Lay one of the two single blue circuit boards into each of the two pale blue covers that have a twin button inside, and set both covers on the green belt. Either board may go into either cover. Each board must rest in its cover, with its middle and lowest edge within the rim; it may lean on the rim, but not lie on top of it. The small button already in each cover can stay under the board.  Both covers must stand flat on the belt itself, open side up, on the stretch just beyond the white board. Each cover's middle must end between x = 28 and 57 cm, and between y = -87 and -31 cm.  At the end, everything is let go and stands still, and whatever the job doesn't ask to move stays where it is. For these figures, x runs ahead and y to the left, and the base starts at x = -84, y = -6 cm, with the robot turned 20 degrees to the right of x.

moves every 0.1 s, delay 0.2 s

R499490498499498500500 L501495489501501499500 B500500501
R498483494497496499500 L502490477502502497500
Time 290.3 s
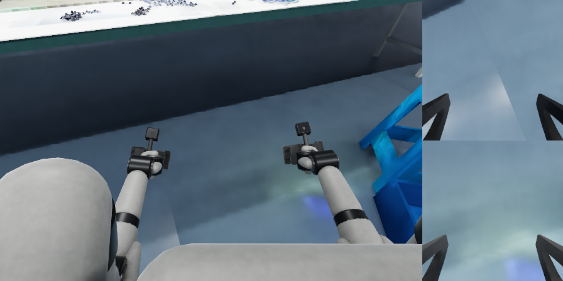C546 R588652386512565575598481501089e577601268 L446657384488567573598519499089e457601267

R497476493496494499500 L503489467502503496500
R496476491495494500500 L501492462501503496500
R497475491495494499500 L504490463502505496500
R498484495497496499500 L504495477501504497500
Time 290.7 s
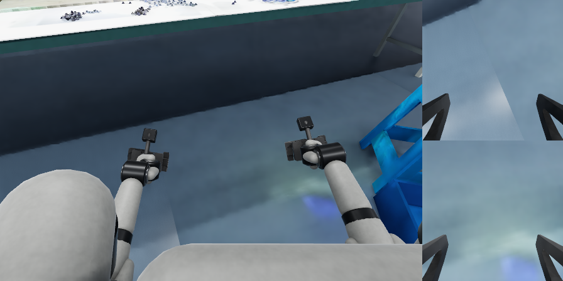C546 R588645385510567574598479506089e581601266 L447651378490564576598517498089e455604259

R496478494497494499500 L504489471501504496500
R494468489494491500500 L507477461503505494500
R495455489495490499500 L506465456505506494500
R496453491495491498500 L509471455502507493500
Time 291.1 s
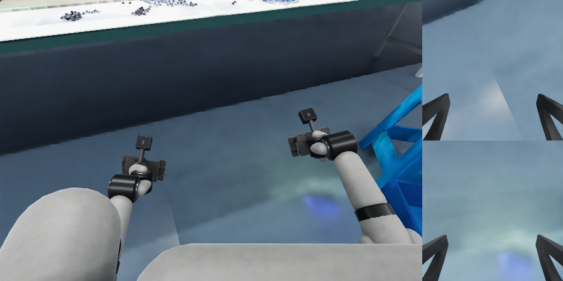C546 R586634381504571571596479516089e588597266 L448643365497560580599513494089e452605243

R497456489494491498500 L508467460502507493500
R497457489494490498500 L508459466504507494500
R498455489495491497500 L507456473504507494500
R497455489495491497500 L500449477504506497500e391389495
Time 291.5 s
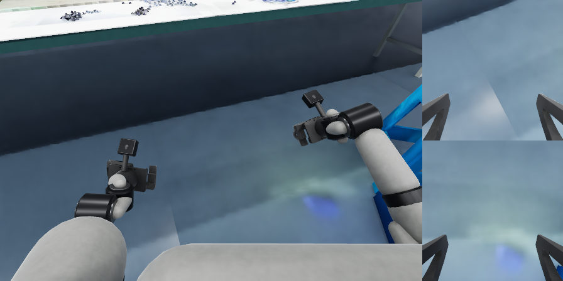C546 R583616377495576565593479532089e598589268 L450628349509555583599504487089e448600225

R496455488495491498500 L503440486501506497500e428403503
R499473492497495499500 L515458490500504497500e463428506
R499471491496495499500 L515463496498504498500e487452505
R498480493496496500500e510459496 L503482493497500499500
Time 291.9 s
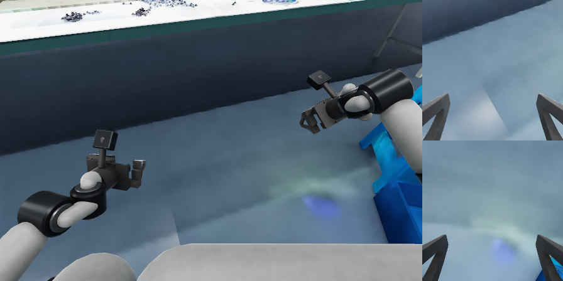C546 R582600374490579560587478544089e607578271 L448610343516548586598501481089e422576220

R499490495e507464494 L499483496
R500479494497497499500 L500471499
R501481493497497499500 L498469499
R498471490496495498500 L497456505501500500500
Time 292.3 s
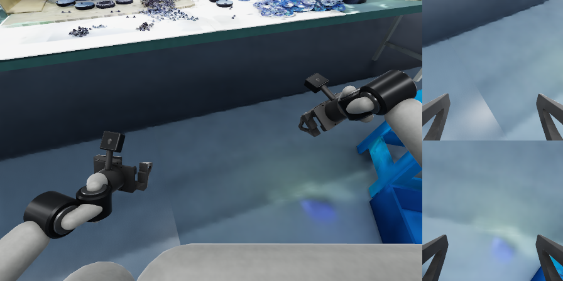C546 R580603372487581557584479550089e611574270 L451613341519550584598499479089e420573221

R497479492497496499500 L500472500500500500500
R500488496 L500482498
R498478493497496500500e509458499 L500473499499500499500
R499485491496497500500e508458498 L499471499500499500500
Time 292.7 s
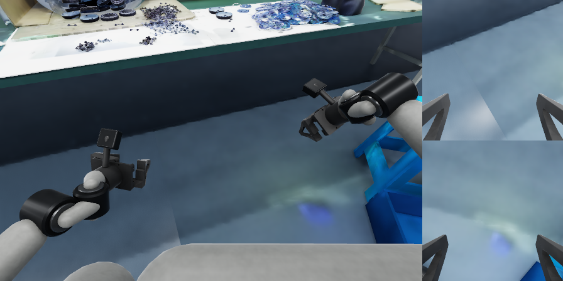C546 R580605369486583554581479555089e613571269 L450611342518549585598500479089e420573221

R502471491496496498500 L498458504501500500500
R502477495497498498500 L501471500
R502486497 L499481499501499501500
R497479492497496499500 L500473500499500500500
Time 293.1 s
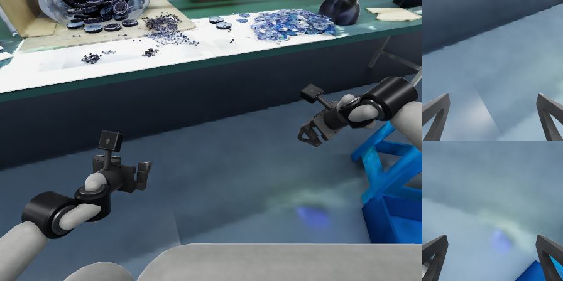C546 R578607367483585550578480560089e616567268 L450612342518550585598499479089e420573221

R499484492497497499500 L499472499500499500500
R498472490496495499500e508450499 L497458504501500501500
R498478493497496500500e505456499 L500472500
R504484498 L499481499501499501500
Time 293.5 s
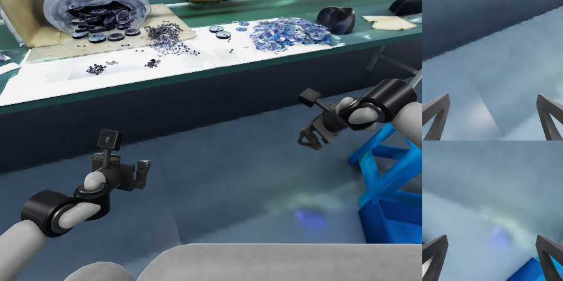C546 R577610364481587546574482565089e617564268 L450612342518550585598499479089e420573221

R502477495498497498500 L500472500500500499500
R499483492497497498500 L498471499501499500500
R498471490497495498500 L497459503500500500500
R499476495498497499500 L501472499499500500500
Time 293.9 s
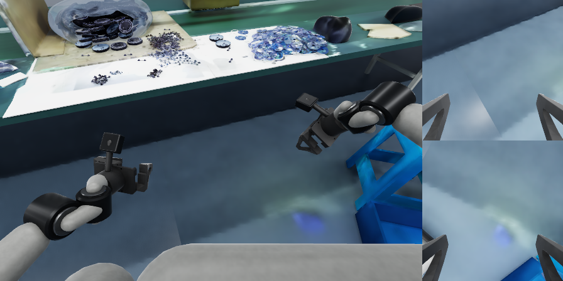C546 R576612362479588542570483569089e619560267 L450612341518550585598500479089e420573221

R500485498e501468500 L500481499501499501500
R497478492497496499500e503461500 L500472500500500499500
R500480493498497499500 L497471499501499500500
R498467491497495499500 L497457504501500501500
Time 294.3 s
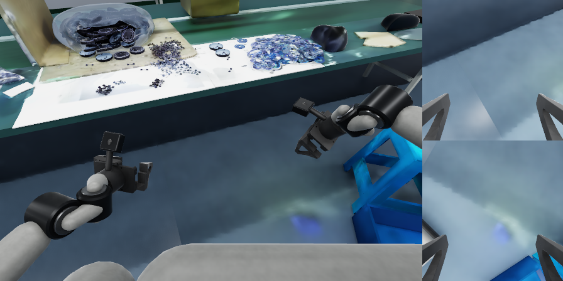C546 R574615359478589539566484573089e620557267 L451614341519550584598499479089e420573221

R498477493497496499500 L501472499
R500486497 L500481499501499501500
R498477493498497499500 L501472500499500499500
R497481492497497500500 L498472499500499500500
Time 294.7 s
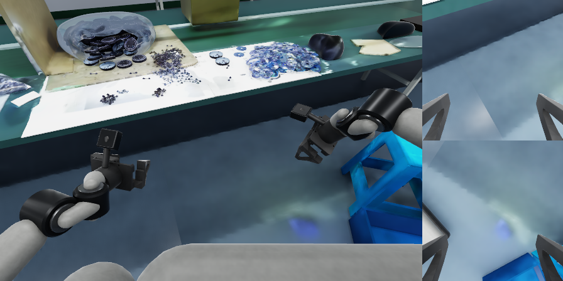C546 R573616357477591535562485577089e620554267 L450612342518550585598500479089e420573221

R496471488497495499500e503455501 L496457505501500501500
R498478492498496499500e501461501 L500473499500499500500
R504484499 L499481499
R499476494498497498500 L499472500499500499500
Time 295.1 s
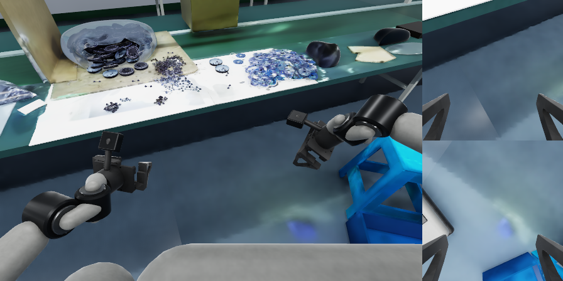C546 R571619353476592531557488581089e621553267 L450612342518550585598499479089e420573221

R497483491496497499500 L497471500501498500500
R495471489496494499500 L496458504501500500500
R499477494498497499500 L499473499499499500500
R500486498 L499481499
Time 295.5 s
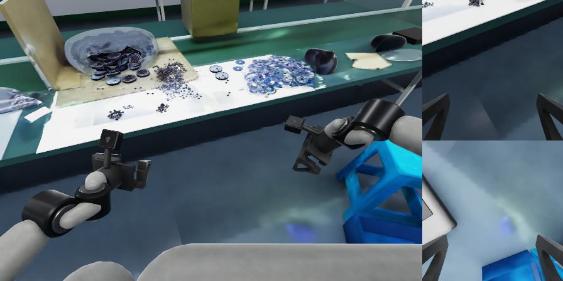C546 R570621350475593527553489584089e621552267 L450611342518549585598500479089e420573221

R497479491498496499500e500465502 L500472501500500500500
R497484490497496499500e499467502 L496471500501498501500
R499469491497495498500 L496459504500500500500
R500474497499497498500 L499471498500499500500
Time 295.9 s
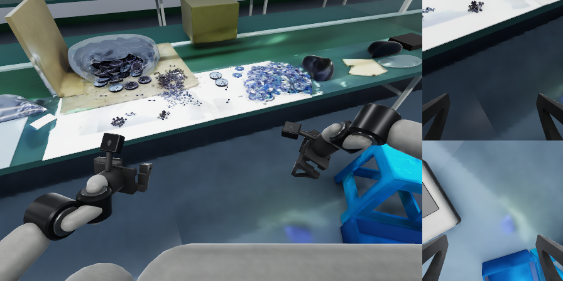C546 R568624346474594522548492588089e621550267 L451612341519550585598499479089e420573221

R495469489497495498500 L497459503501500501500
R496479491498496499500 L501471499500499500500
R494472487497494499500 L498459504
R498478493498497499500 L500471500
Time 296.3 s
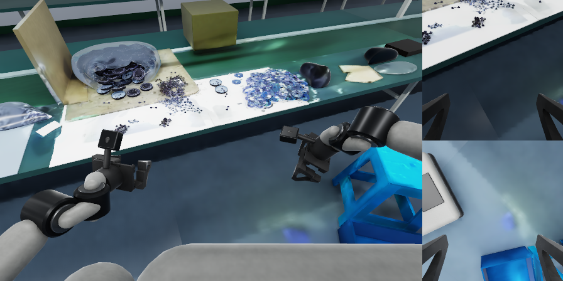C546 R567625344475595518542494591089e621548267 L450611342519550585598499479089e419572221

R495472486496495499500e499459502 L497459507
R492462483495492498500e501455502 L497451511
R494458486497492497500 L496453522e490477524
R495462491499494498500 L498470527e490484531
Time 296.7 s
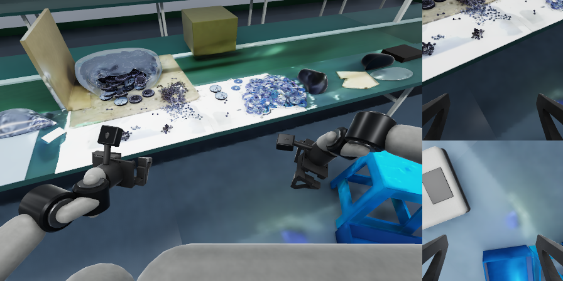C546 R564625338475596511534498594089e621545267 L451606343519550584598498479089e418570224

R498484490497497499500 L496488518
R502498494 L496492508
R502502497 L496497502
R502502498 L495498501
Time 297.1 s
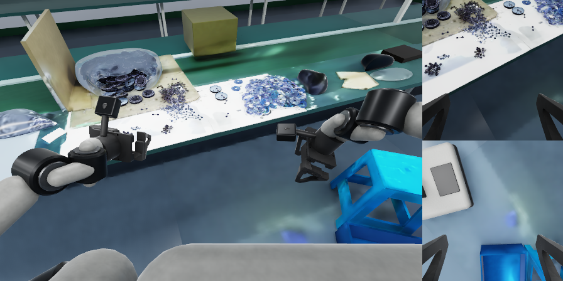C546 R561613335475597508526498597089e621535267 L452595351520549585598499478089e414566232

R502502498 L495498501
R502502498 L497499500
R502502498 L498499500
hold
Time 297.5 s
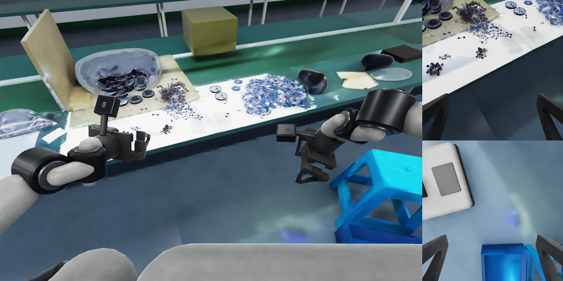C546 R561613335475597508526499597089e621535267 L451595351519549585598499479089e414565233

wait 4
B505499502
B510498503
B514498504
B518497504
B519497505
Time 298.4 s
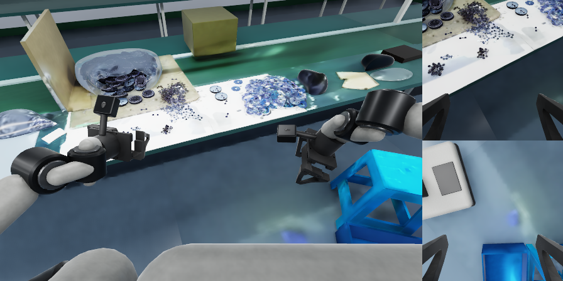C546 R562613334476597507526499596089e621535267 L451595351518550585598500480089e414565233

B519496505
B519496505
B519496505
B519496505
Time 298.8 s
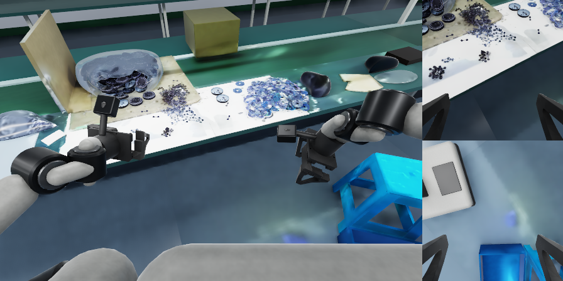C546 R562613334476597507526499596089e621535267 L451595351518550585598500480089e414565233

B519496505
B519496505
B518496505
B518497505
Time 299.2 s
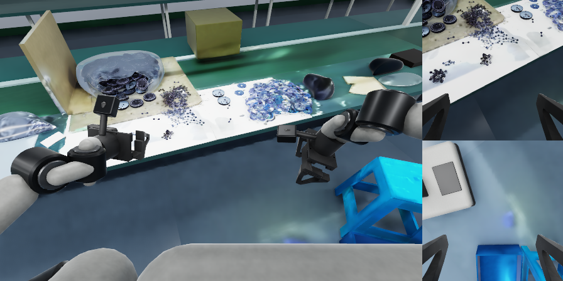C546 R562613334476597507527499596089e621535267 L451595351518550585598500480089e414565233

B518497505
B519497505
B519496505
B519496505
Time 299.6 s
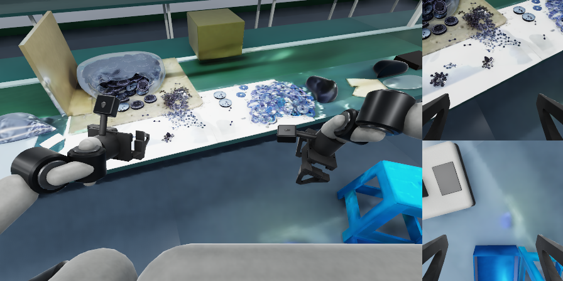C546 R562613334476597507527499596089e621535267 L451595351518550585598500480089e414565233

B519496505
B519496505
B519496505
B519496505
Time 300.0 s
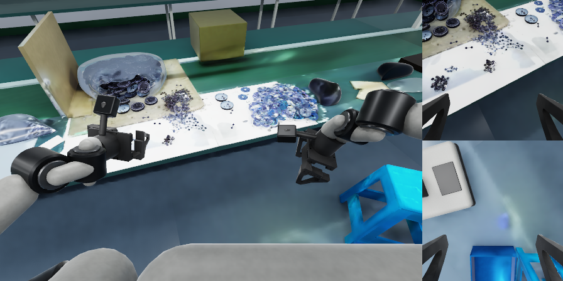C546 R562613334476597507527499596089e621535267 L451595351518550585598500480089e414565233

B519496505
B519496504
B519497505
B519497505
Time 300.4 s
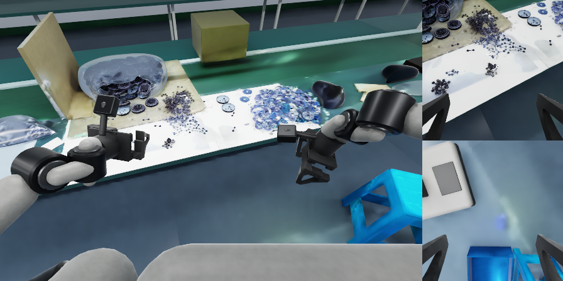C546 R562613334476597507527499596089e621535267 L451595351518550585598500480089e414565233

B518497505
B518496505
B518496505
B519496505
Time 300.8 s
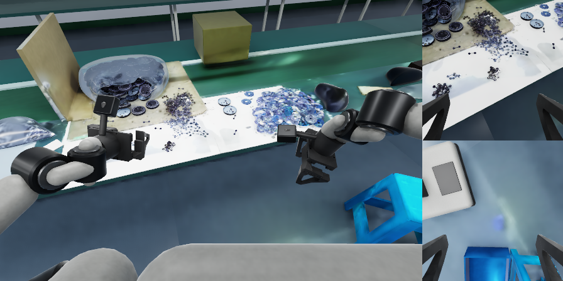C546 R562613334476597507527499596089e621535267 L451595351518550585598500480089e414565233

B519496505
B519496505
B519496505
B519496505
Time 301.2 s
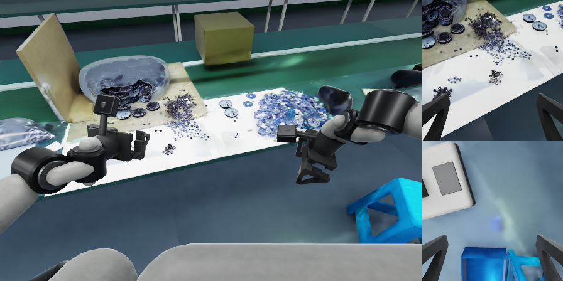C546 R562613334476597507527499596089e621535267 L451595351518550585598500480089e414565233

B519496505
B519496505
B519496505
B519497504
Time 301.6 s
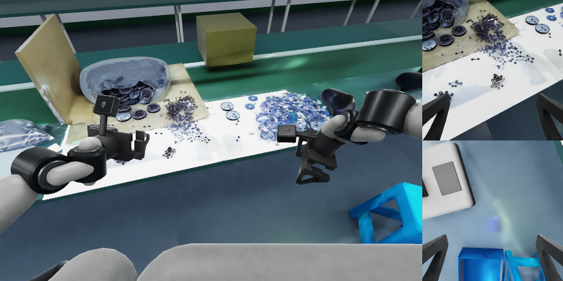C546 R562613334476597507527499596089e621535267 L451595351518550585598500480089e414565233

B519497504
B518497505
B518496505
B518496505
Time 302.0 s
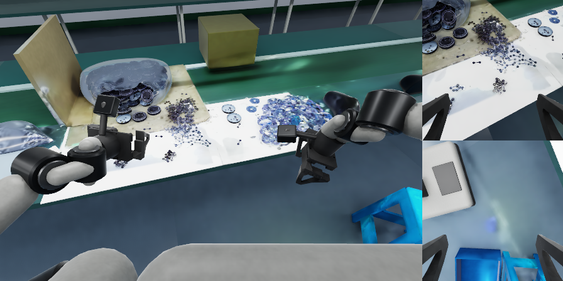C546 R562613334476597507527499596089e621535267 L451595351518550585598500480089e414565233

B519496505
B519496505
B519496505
B519496505
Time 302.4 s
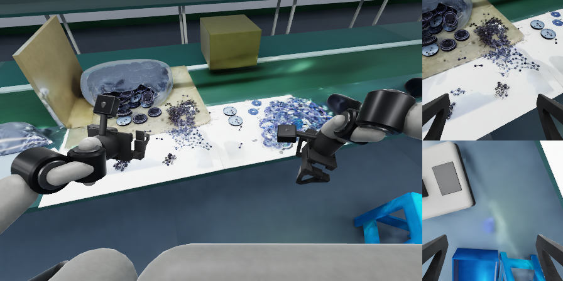C546 R562613334476597507527499596089e621535267 L451595351518550585598500480089e414565233

B519496505
B519496505
B519496505
B519496505
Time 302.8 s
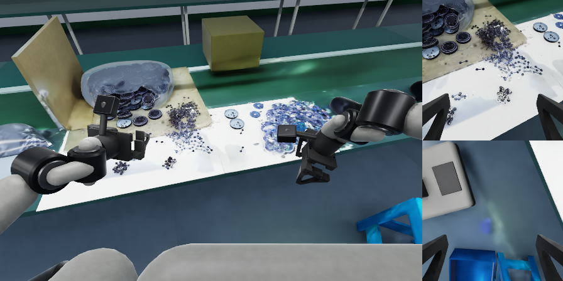C546 R562613334476597507527499596089e621535267 L451595351518550585598500480089e414565233

B518497505
B518497505
B518497505
B519496505
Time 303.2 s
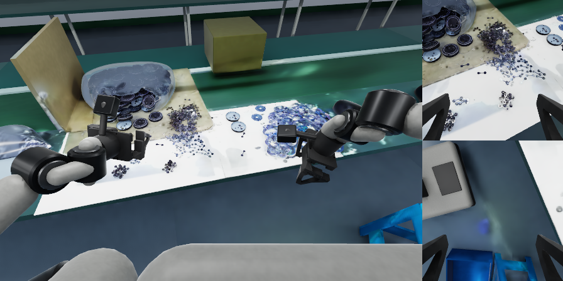C546 R562613334476597507527499596089e621535267 L451595351518550585598500480089e414565233

B519496505
B519496505
B519496504
B519496504
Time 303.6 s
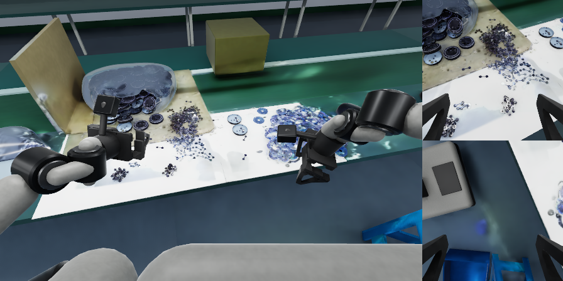C546 R562613334476597507527499596089e621535267 L451595351518550585598500480089e414565233

B519496505
B519496505
B519496505
B519496505
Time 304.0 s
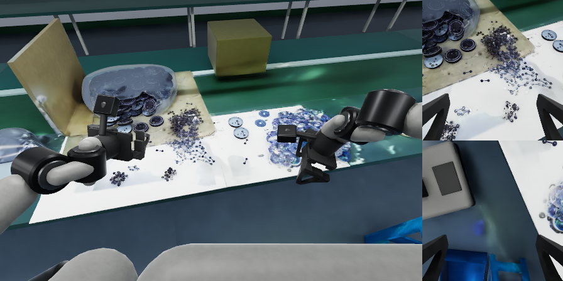C546 R562613334476597507527499596089e621535267 L451595351518550585598500480089e414565233

B518496505
B518496505
B518497505
B519497505
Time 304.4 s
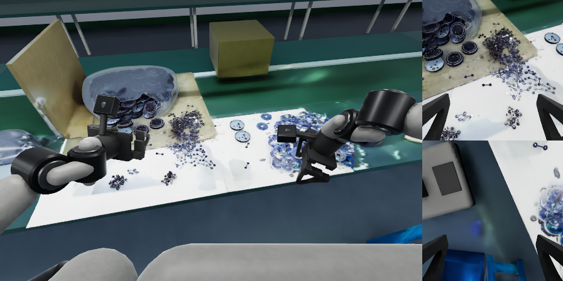C546 R562613334476597507527499596089e621535267 L451595351518550585598500480089e414565233

B519497505
B519497505
B519497505
B519497505
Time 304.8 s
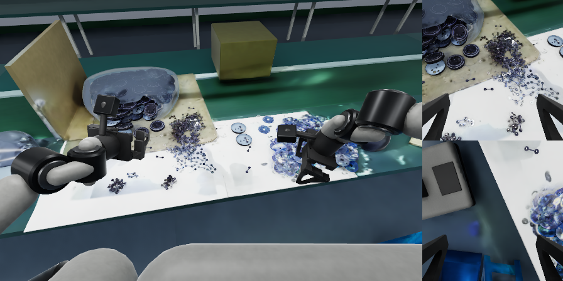C546 R562613334476597507527499596089e621535267 L451595351518550585598500480089e414565233

B519497505
B519497505
B519497505
B519497505
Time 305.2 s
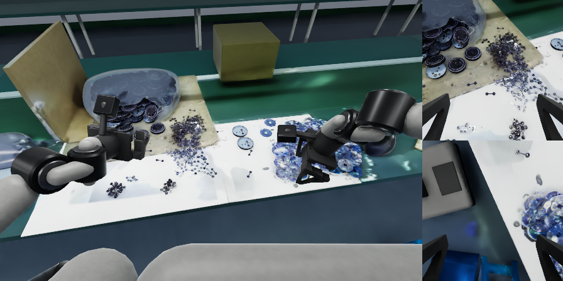C546 R562613334476597507527499596089e621535267 L451595351518550585598500480089e414565233

B519497505
B519497505
B518497505
B518497505
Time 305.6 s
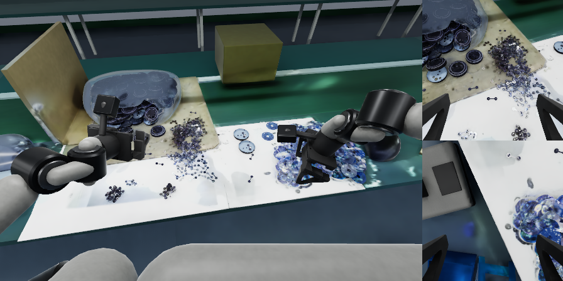C546 R562613334476597507527499596089e621535267 L451595351518550585598500480089e414565233

B518497505
B519497505
B519498505
B519498505
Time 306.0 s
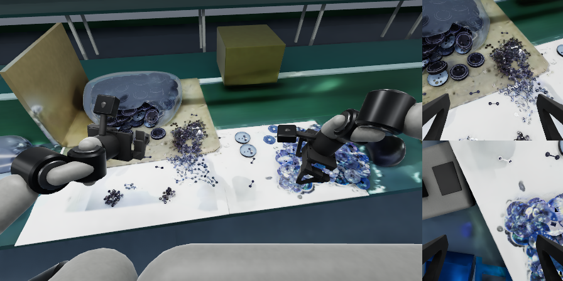C546 R562613334476597507527499596089e621535267 L451595351518550585598500480089e414565233

B519498505
B519498505
B519497505
B519497505
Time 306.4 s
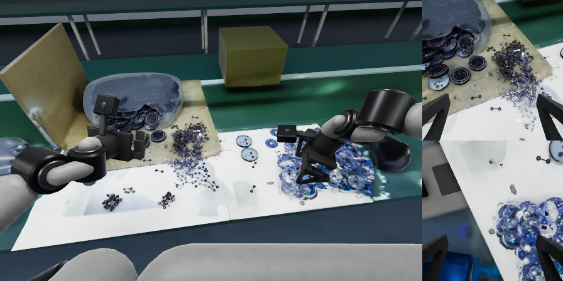C546 R562613334476597507527499596089e621535267 L451595351518550585598500480089e414565233

B519497505
B519498505
B519498505
B519498505
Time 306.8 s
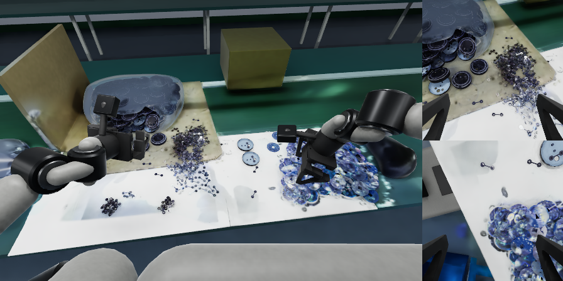C546 R562613334476597507527499596089e621535267 L451595351518550585598500480089e414565233

B519498505
B519498505
B519498505
B519498505
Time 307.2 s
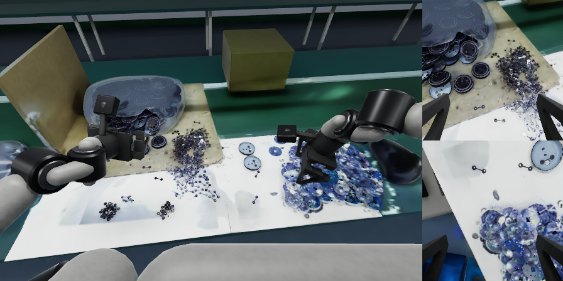C546 R562613334476597507527499596089e621535267 L451595351518550585598500480089e414565233

B519497504
B519497504
B519497505
B519498505
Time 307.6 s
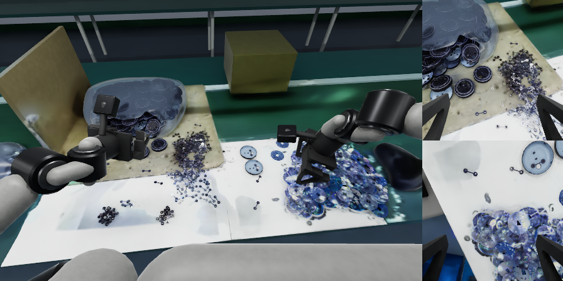C546 R562613334476597507527499596089e621535267 L451595351518550585598500480089e414565233

B519498505
B519498505
B519498505
B519497505
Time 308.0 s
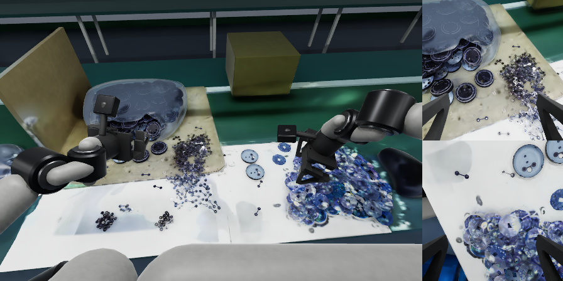C546 R562613334476597507527499596089e621535267 L451595351518550585598500480089e414565233

B519497505
B519497505
B519498505
B519498505
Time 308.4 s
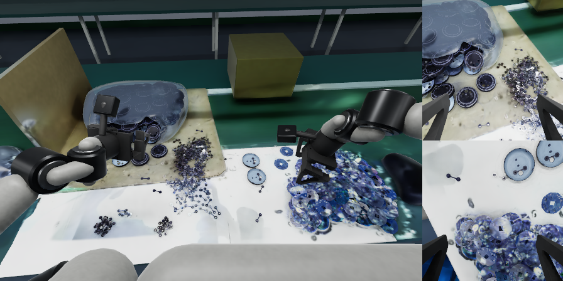C546 R562613334476597507527499596089e621535267 L451595351518550585598500480089e414565233

B519498505
B519498505
B519498505
B519497505
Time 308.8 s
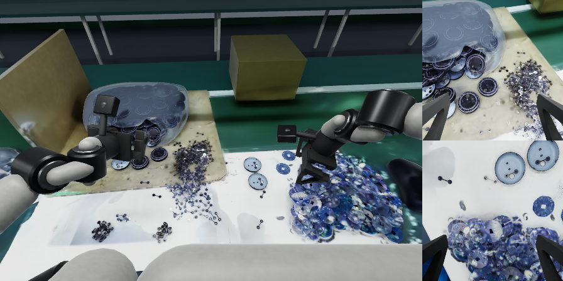C546 R562613334476597507527499596089e621535267 L451595351518550585598500480089e414565233

B519497505
B519497505
B519498505
B519498505
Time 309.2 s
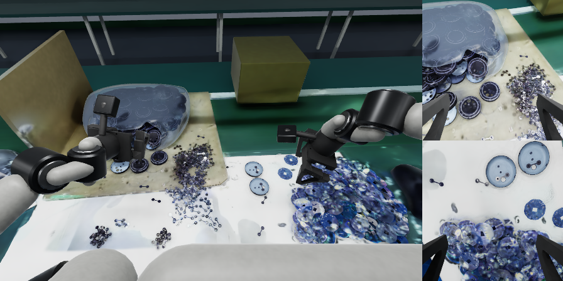C546 R562613334476597507527499596089e621535267 L451595351518550585598500480089e414565233

B519498505
B519498505
B519497504
B519497504
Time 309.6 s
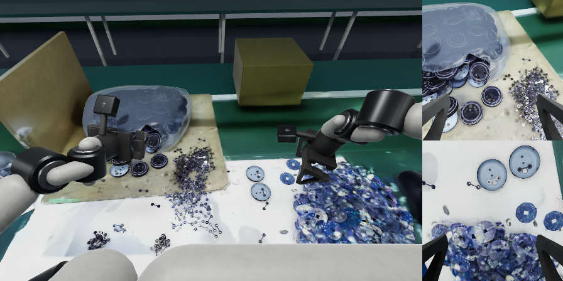C546 R562613334476597507527499596089e621535267 L451595351518550585598500480089e414565233

B519497505
B519498505
B519498505
B519498505
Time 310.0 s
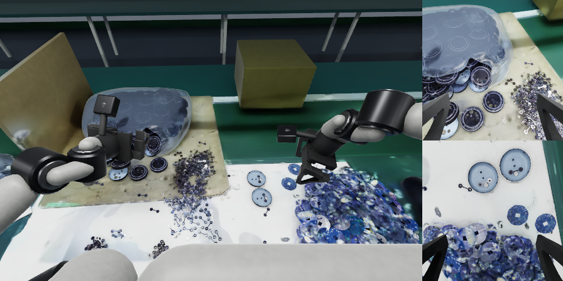C546 R562613334476597507527499596089e621535267 L451595351518550585598500480089e414565233

B519498505
B519497505
B519497505
B519497505
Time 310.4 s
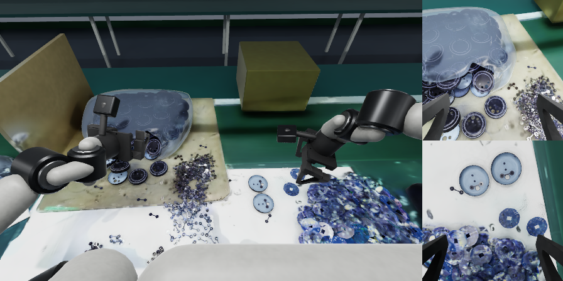C546 R562613334476597507527499596089e621535267 L451595351518550585598500480089e414565233

B519498505
B519498505
B519498505
B519498505
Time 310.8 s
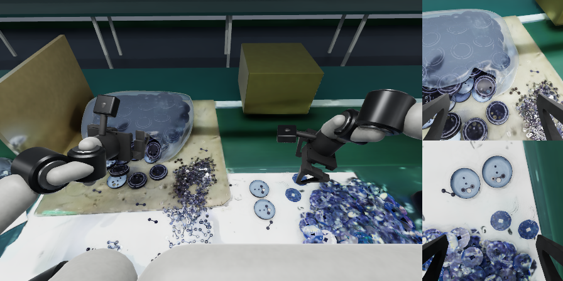C546 R562613334476597507527499596089e621535267 L451595351518550585598500480089e414565233

B514498503
B509499502
hold
hold
